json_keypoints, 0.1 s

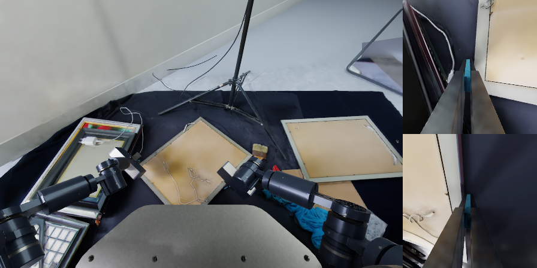R 489 -125 16, 11 22 -97, -68 -69 -24, 0. L 620 315 29, 51 -5 -86, -60 -73 -32, 0. Base. Camera 152 -1 904, 59 -1 -81, 0 -100 1
{"right": {"points": [475.6, -151.3, 132.6, 496.0, -117.7, 18.8, 482.4, -131.6, 14.0]}, "left": {"points": [558.0, 321.2, 131.7, 613.5, 307.4, 25.8, 625.6, 322.0, 32.1]}, "base": [0.0, 0.0, 0.000]}

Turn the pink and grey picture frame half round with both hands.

{"right": {"points": [481.1, -154.7, 132.4, 503.6, -123.1, 18.4, 490.7, -137.7, 13.6]}, "left": {"points": [553.2, 322.5, 134.0, 602.4, 307.2, 25.1, 614.4, 322.4, 30.3]}}
